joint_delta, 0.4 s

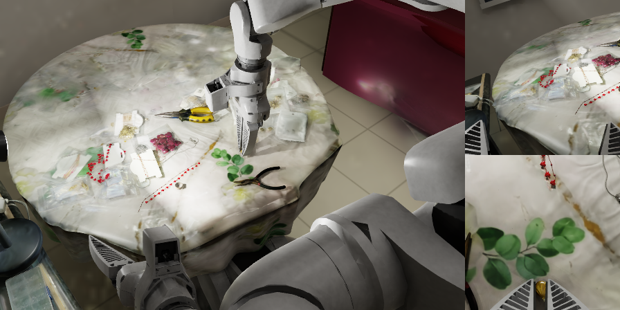R joints 21 -24 -116 -90 58 -60 44, 516 -83 20, 0 4 -100, 99 -15 -1, 10. L joints 167 41 -21 -166 -24 21 31, 357 253 102, 92 -2 -39, -13 -96 -26, 119. Camera -132 322 772, 61 -35 -71, -50 -87 0

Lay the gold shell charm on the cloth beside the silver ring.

R501546547518534458483497 L500500500500500500500499
